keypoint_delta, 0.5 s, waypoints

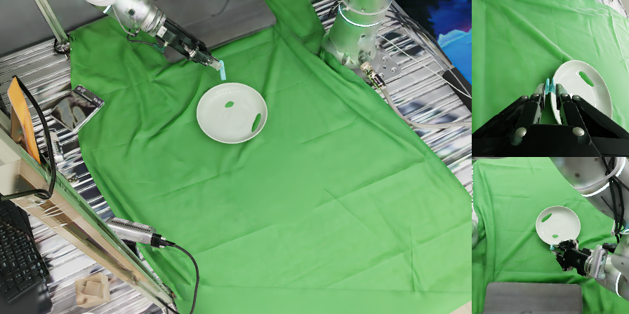R -59 919 719, 76 63 -17, 21 -49 -85, 13. Camera 1007, -1 90 43, 100 1 0

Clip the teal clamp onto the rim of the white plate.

R498520489507488490502500511
